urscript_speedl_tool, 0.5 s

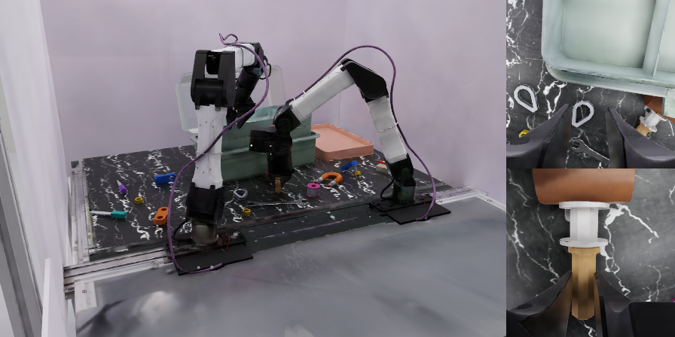R 78 555 1276, -3 77 63, 100 0 5, 19. L -62 377 1332, -40 81 43, 81 9 58, 32. Camera 583, 0 37 93, 100 0 0

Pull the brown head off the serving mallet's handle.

speedl(in_tool([0.007, 0.028, -0.133, 0.06, 0.18, -0.04]), a=5) # right
rq_move(255) # right
speedl(in_tool([-0.068, 0.022, -0.087, -0.46, -0.52, 0.12]), a=5) # left
rq_move(75) # left
